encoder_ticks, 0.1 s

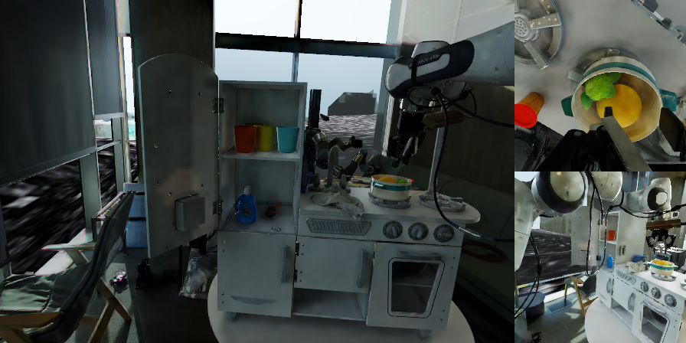R joints -16 19 -11 -76 3 110 -32, 655 -311 149, 23 -11 -97, -6 99 -13, 49. Camera 27 482 313, 88 -42 -22, -43 -90 3
1868,2260,1919,1179,2078,3304,1688,49

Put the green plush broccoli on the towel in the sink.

1854,2307,1921,1254,2094,3268,1669,49
